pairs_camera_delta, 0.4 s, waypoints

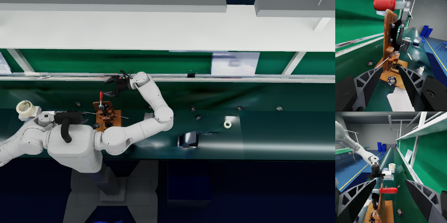R -389 -145 1700, -97 15 21, -4 -89 45, 73. L -554 40 1837, 85 -9 51, 40 75 -53, 49. Camera 1817, 1 -45 -89

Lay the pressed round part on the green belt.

R: position x=+0 y=+0 z=+0 rotation rx=+0.1 ry=+0.0 rz=+0.0 grip=+1 | L: position x=+4 y=+21 z=+9 rotation rx=+2.6 ry=-2.1 rz=-0.1 grip=+11
